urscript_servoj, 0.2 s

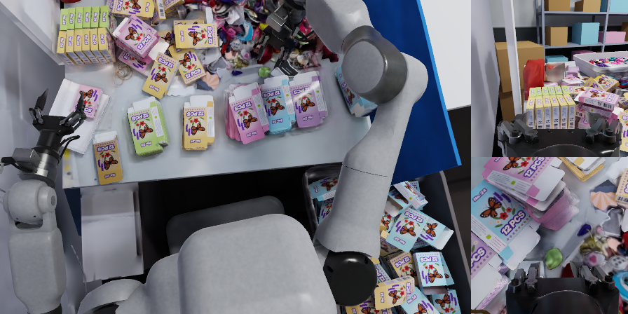R joints -130 -66 56 56 57 38 -68, 554 -219 42, -21 27 -94, 77 64 1, 47. L joints 76 -46 -49 -121 -49 35 8, 536 319 166, 92 -27 -28, -28 -96 1, 88. Camera 109 -29 1145, 17 -4 -98, -21 -98 0
servoj([-2.2744, -1.1602, 0.9740, 0.9811, 0.9899, 0.6677, -1.1820]) # right
rq_move(119) # right
servoj([1.3264, -0.8031, -0.8631, -2.1098, -0.8552, 0.6121, 0.1343]) # left
rq_move(0) # left

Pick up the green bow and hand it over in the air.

servoj([-2.2775, -1.1590, 0.9730, 0.9925, 0.9803, 0.6606, -1.1671]) # right
rq_move(121) # right
